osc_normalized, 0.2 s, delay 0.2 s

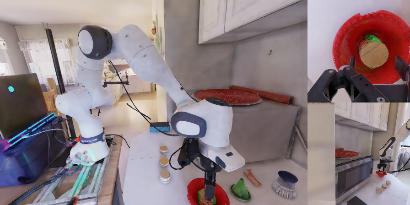R 523 -304 75, 0 1 -100, 44 90 1, 65. Camera 320 -645 523, 5 96 -28, 100 -6 -5

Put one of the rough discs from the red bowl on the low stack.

[-0.001, 0.004, -0.011, 0.000, 0.000, 0.000, -0.49]
